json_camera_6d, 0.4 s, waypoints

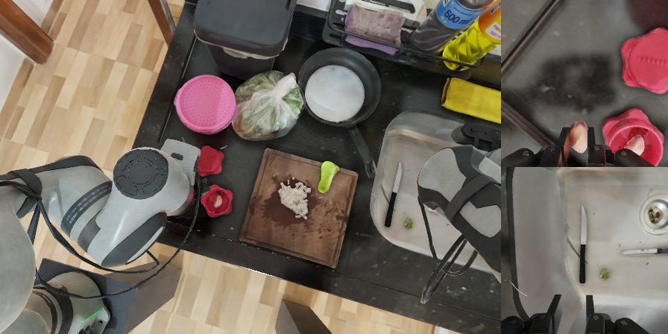R 399 54 772, 0 18 98, 96 27 -5, 26. L -146 77 806, -1 18 98, 90 -43 9, 20. Camera 867, 0 -19 -98
{"right": {"position": [0.399, 0.054, 0.772], "rotation": [0.274, -0.945, 0.177, 0.962, 0.270, -0.046], "gripper": 0.026}, "left": {"position": [-0.146, 0.077, 0.806], "rotation": [-0.440, -0.883, 0.161, 0.898, -0.431, 0.090], "gripper": 0.020}}

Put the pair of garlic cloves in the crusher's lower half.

{"right": {"position": [0.401, 0.050, 0.738], "rotation": [0.276, -0.943, 0.185, 0.961, 0.272, -0.051], "gripper": 0.027}, "left": {"position": [-0.121, 0.072, 0.807], "rotation": [-0.299, -0.938, 0.179, 0.954, -0.292, 0.065], "gripper": 0.000}}
